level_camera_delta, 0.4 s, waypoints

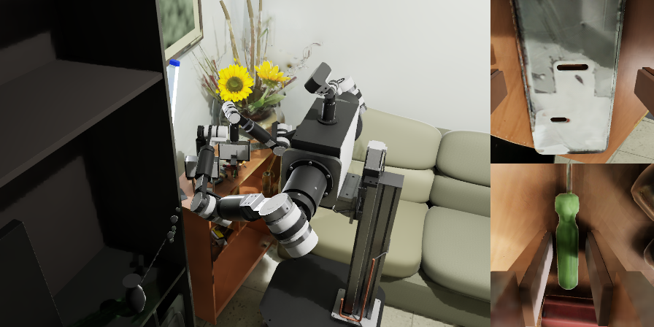R -49 1239 1737, 0 100 0, -99 0 10, 19. L -179 1211 1563, 0 100 -1, 100 0 -4, 74. Camera 1252, 0 56 83, 100 0 0

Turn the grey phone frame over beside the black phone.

R500494500500501500506 L499510500500499500500
